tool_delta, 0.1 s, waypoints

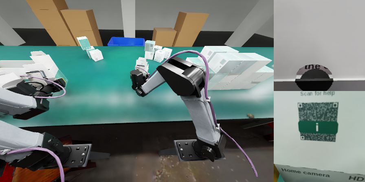R 38 383 519, 19 11 97, 98 2 -20, 93. L -529 339 362, -33 13 93, 94 2 33, 81. Camera 466, 2 76 65, 100 -2 0

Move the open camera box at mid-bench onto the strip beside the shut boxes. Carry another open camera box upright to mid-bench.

R485509510491496497501 L501500500500500501495
